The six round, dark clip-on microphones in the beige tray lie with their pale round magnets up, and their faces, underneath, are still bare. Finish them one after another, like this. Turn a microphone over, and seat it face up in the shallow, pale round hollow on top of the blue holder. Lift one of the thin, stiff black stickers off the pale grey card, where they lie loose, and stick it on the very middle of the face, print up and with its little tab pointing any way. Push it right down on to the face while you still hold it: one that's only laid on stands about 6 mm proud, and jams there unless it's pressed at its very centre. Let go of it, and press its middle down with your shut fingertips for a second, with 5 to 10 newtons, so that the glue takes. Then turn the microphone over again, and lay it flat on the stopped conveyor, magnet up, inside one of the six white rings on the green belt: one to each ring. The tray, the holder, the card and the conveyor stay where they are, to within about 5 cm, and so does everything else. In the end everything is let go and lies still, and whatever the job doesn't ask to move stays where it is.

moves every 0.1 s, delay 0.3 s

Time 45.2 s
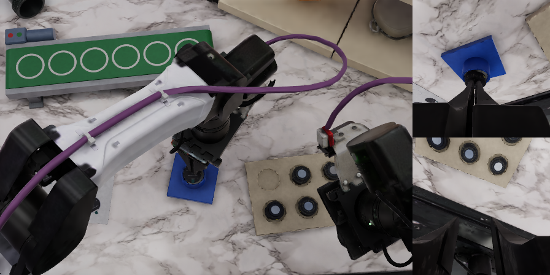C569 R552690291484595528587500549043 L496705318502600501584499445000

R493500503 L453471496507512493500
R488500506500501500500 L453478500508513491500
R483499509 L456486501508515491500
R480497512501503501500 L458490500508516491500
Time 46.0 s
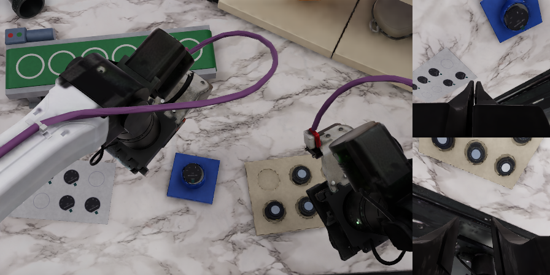C569 R548691290485596524587501550043 L473691314513598514576499435000

R455496530505508502500 L472496498506517491500
R455496530505509502500 L478498498505516492500
R454496530505509502500 L484500498503514493500
R454497528505509501500 L488502498502513494500
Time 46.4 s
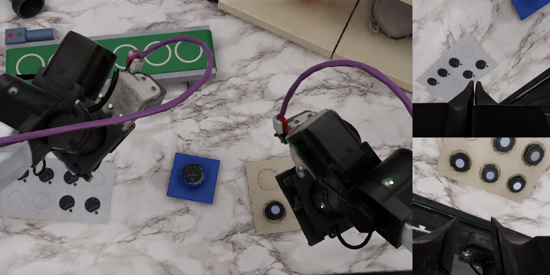C569 R538692295486596524588501548043 L459687314522595521569500428000

R455497527505508501500 L492503498501511495500
R455499527505508501500 L494504497500510495500
R455500527504508501500 L496503497500508495500
R457500526504508501500 L498503497500507495500
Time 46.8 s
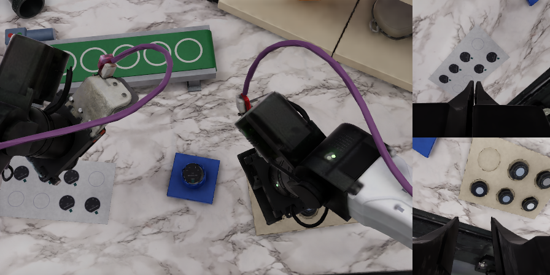C569 R527692301487596525590500544043 L453685313528593525564501423000

R456502525504508501500 L500504497499506496500
R460503521503508500500 L502505497498506497500
R464504518503507500500 L503506497498505497500
R474503513502506499500 L503506497497504497500
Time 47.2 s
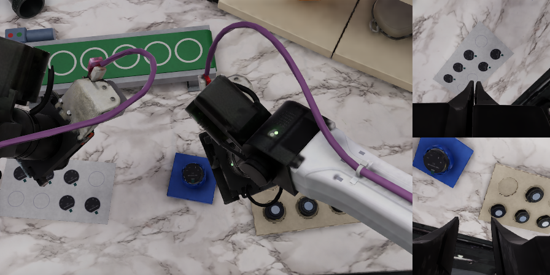C569 R513694308488596527592500539043 L450684313531592525560502420000

R481503510502505498500 L503506497497503497500
R484503508502505498500 L503506497497503497500
R485503508502504498500 L503506497497503498500
R487504506501504498500 L502505498498502498500
